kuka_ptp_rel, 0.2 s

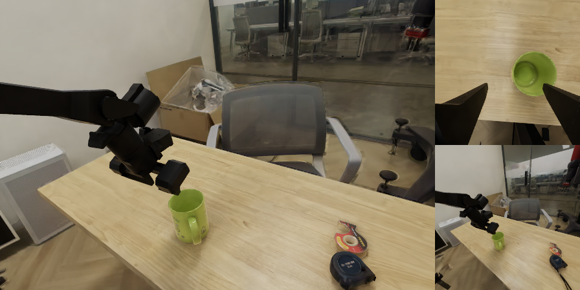R joints 7 132 106 -43 3 6, 528 56 140, 38 0 -93, 1 -100 0, 79. Camera 232 -336 479, 71 53 -47, 55 -83 -11

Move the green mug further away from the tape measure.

PTP_REL {A1 0.10, A2 -2.54, A3 0.14, A4 -2.55, A5 0.03, A6 -0.07}
GRIP(86.0)
